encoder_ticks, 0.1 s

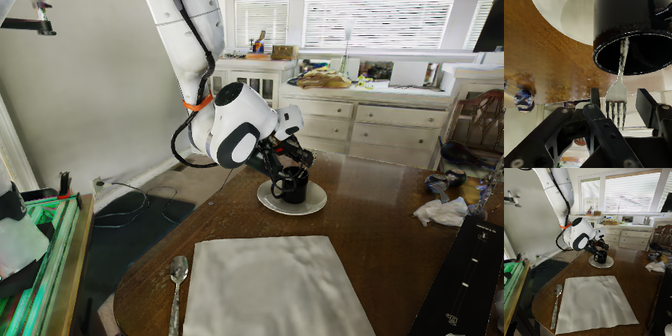R joints -9 42 9 -122 -15 213 -4, 706 60 145, 72 18 -67, -25 97 -1, 42. Camera 288 -525 473, 35 82 -45, 92 -39 0
1942,2529,2156,656,1874,4467,2001,42

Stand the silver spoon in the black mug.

1874,2429,2176,550,1780,4419,2005,42
